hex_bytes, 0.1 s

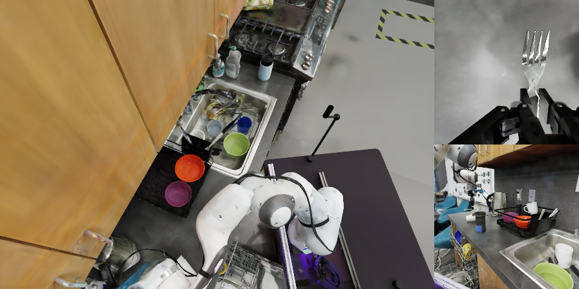R -223 1218 -38, 1 100 -1, 74 0 67, 17. Camera 1445, 0 89 46, 100 0 0

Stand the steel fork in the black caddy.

8718697C57D782D82EFFF
